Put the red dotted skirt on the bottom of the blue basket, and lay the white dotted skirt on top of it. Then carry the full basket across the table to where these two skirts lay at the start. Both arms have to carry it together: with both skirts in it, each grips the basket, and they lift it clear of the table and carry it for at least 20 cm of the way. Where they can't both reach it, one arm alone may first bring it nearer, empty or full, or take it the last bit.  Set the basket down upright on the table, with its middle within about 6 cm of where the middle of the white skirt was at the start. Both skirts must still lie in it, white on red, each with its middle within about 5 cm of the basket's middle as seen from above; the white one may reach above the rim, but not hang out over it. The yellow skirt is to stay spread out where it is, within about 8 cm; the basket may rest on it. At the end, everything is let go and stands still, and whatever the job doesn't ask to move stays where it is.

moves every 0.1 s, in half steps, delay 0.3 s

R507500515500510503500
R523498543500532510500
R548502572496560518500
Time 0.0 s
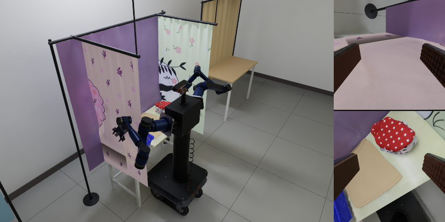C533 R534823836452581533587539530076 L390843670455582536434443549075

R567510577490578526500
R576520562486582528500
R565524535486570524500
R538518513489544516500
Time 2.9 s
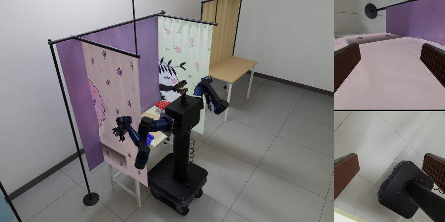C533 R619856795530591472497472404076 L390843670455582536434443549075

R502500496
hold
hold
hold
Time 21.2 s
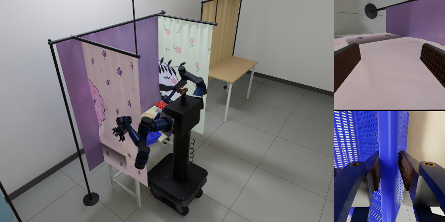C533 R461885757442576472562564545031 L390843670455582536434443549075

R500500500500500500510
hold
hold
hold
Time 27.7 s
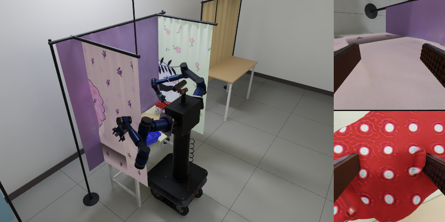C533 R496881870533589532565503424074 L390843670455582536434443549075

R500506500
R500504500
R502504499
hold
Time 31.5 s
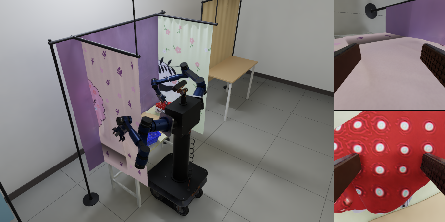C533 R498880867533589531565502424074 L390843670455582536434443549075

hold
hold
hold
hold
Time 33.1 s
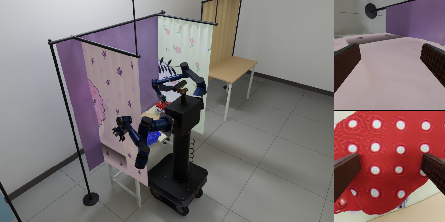C533 R498881867533589531565502424074 L390843670455582536434443549075

R500506500
R500506500
R500504500
R501504502
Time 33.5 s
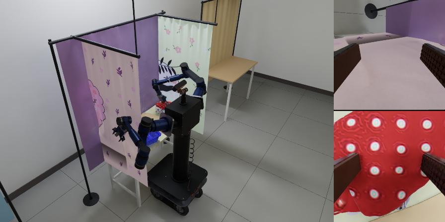C533 R498882867533589531565502424074 L390843670455582536434443549075

R501506502
R500506500
R500502500
hold
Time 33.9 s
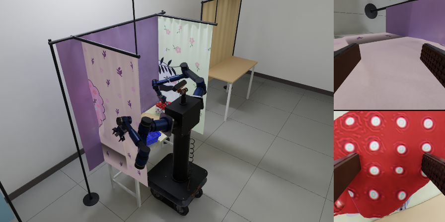C533 R499883867533589531565502424074 L390843670455582536434443549075

hold
hold
R500500500500500500460
R500500500500500500460
R500500500500500500460
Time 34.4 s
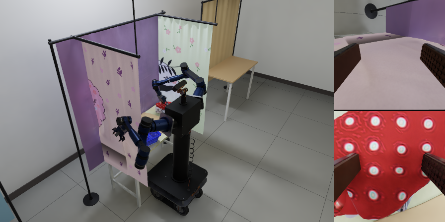C533 R499883867533589531565502424074 L390843670455582536434443549075

R500498497499498498460
R499502493497498500462
R500500497500500500469
R500500500500500500469
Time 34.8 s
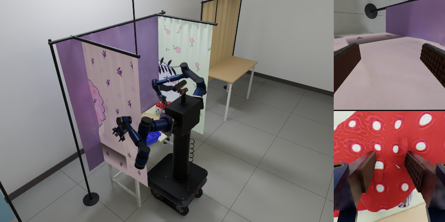C533 R498882868533589532565504424035 L390843670455582536434443549075

R499502498500500500469
R500502500
hold
hold
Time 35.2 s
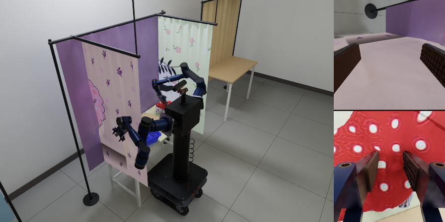C533 R498882868533589532565503424031 L390843670455582536434443549075

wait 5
R502500499499500498540
R502500499500500500540
R499502498500500500540
R500500500500498500522
R500500500500500500506
hold
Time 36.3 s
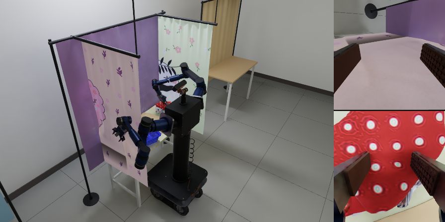C533 R498882867533589532565503424061 L390843670455582536434443549075

hold
hold
hold
hold
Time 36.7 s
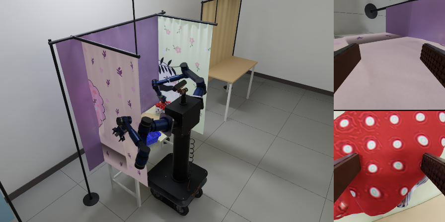C533 R498882867533589532565503424074 L390843670455582536434443549075

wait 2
R490492510
R472476526
R468474527
R483486513
R497496502
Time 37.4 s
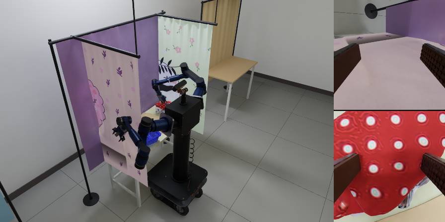C533 R497881869534589531565502424074 L390843670455582536434443549075

hold
hold
hold
hold
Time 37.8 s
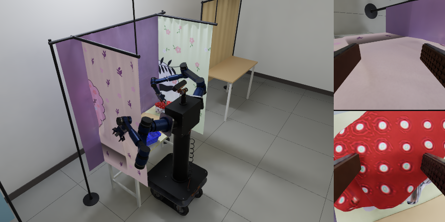C533 R494879872533589532565502424074 L390843670455582536434443549075

hold
hold
R500504500
R500508500
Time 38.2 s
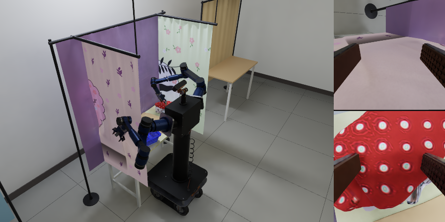C533 R494879872533589531565502424074 L390843670455582536434443549075

R500510500
R501508502
R501506502
R501506502
R500506500
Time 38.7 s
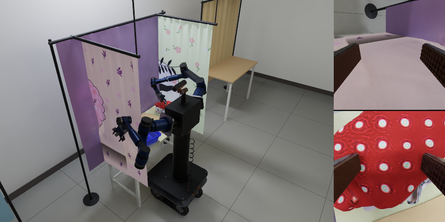C533 R494880872533589531565502424074 L390843670455582536434443549075

R500506500
R500504500
R501504502
R501504502
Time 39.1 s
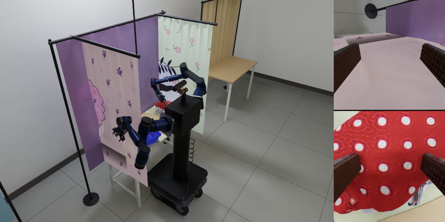C533 R494881872533589531565502424074 L390843670455582536434443549075

R500506500
R500506500
R501504502
R501504502
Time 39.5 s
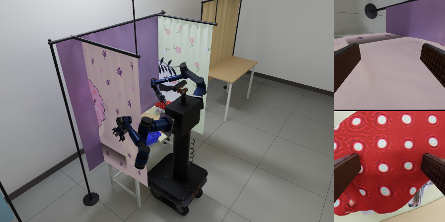C533 R494882872533589531565502424074 L390843670455582536434443549075

R500506500
R500504500
hold
hold
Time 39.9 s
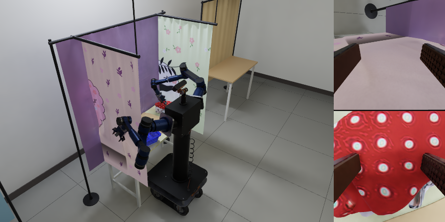C533 R494883872533589531565502424074 L390843670455582536434443549075

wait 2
R500500500500498500460
R500500500500500500460
R500500500500500500460
R500502500500500500460
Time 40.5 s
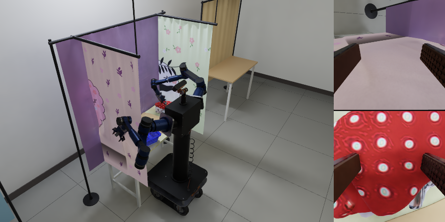C533 R494883872533589532565503424070 L390843670455582536434443549075

R500500497497498500465
R499494498500498500469
R499498498500498500469
R500500500500500500469
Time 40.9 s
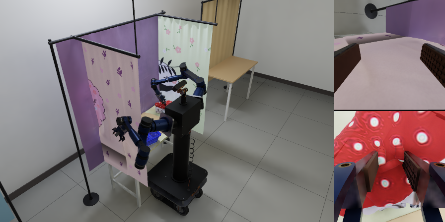C533 R494883873533589532565503424031 L390843670455582536434443549075

hold
hold
hold
hold
